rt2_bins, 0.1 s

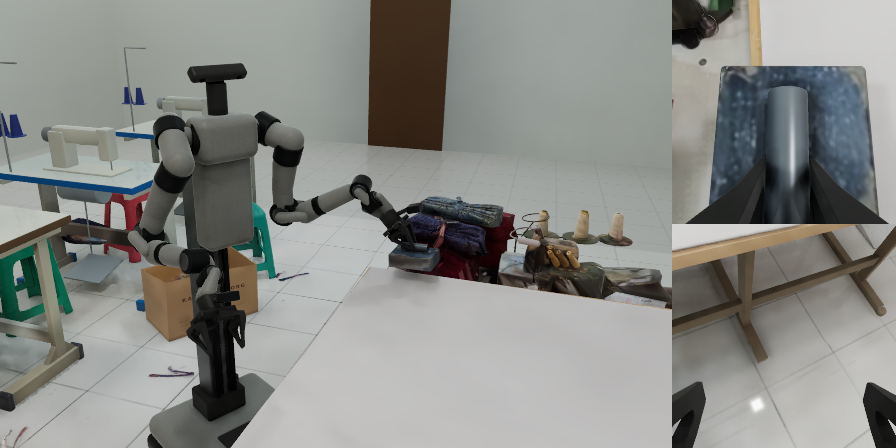R 486 -280 150, 76 -10 -64, 3 -98 18, 89. L 431 436 206, 63 28 -72, 42 -91 1, 23. Base. Camera 1611 -893 922, -71 61 -34, 65 76 0

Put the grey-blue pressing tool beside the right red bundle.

0 128 128 128 128 128 128 3 120 136 128 128 128 128 255 128 128 128
